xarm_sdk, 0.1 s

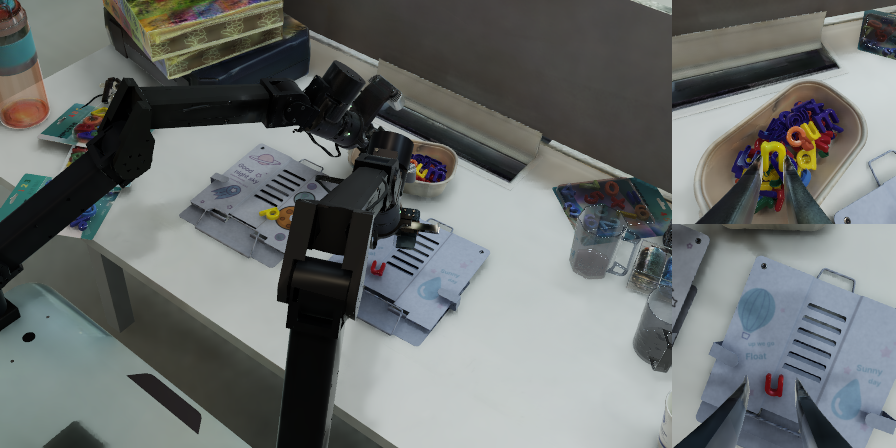R 447 -103 73, 41 20 -89, 45 -89 0, 38. L 628 21 77, 71 -28 -64, -35 -94 2, 19. Camera -370 -648 1054, 57 44 -70, 62 -79 1
right.set_servo_cartesian([447.3, -102.7, 72.6, 179.9, -27.4, 26.6])
right.set_gripper_position(373)
left.set_servo_cartesian([627.6, 21.0, 77.3, 178.6, -50.1, -19.5])
left.set_gripper_position(183)

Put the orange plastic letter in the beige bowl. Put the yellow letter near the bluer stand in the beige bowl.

right.set_servo_cartesian([438.0, -106.4, 64.5, 180.1, -24.9, 27.5])
right.set_gripper_position(384)
left.set_servo_cartesian([634.3, 15.3, 68.9, 179.4, -52.0, -22.6])
left.set_gripper_position(43)
